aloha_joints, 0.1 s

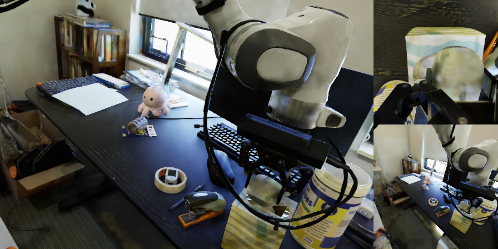R joints -25 26 -13 -110 9 136 -47, 502 -377 161, 0 0 -100, -9 100 0, 63. Camera 59 -482 483, 72 54 -43, 65 -75 15
[-0.431, 0.461, -0.227, -1.917, 0.164, 2.368, -0.826, 0.72]

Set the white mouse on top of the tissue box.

[-0.422, 0.454, -0.232, -1.926, 0.163, 2.371, -0.824, 0.27]
